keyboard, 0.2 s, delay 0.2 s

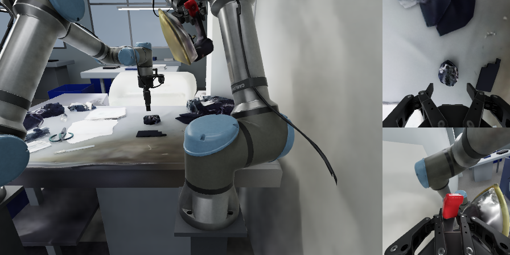R 21 -68 814, 34 40 -85, -92 34 -21, 36. L -228 330 1082, 0 100 0, 25 0 -97, 87. Camera 412, 0 37 93, 100 1 0

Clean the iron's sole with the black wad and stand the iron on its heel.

R> x36 L> a1 f20 s1
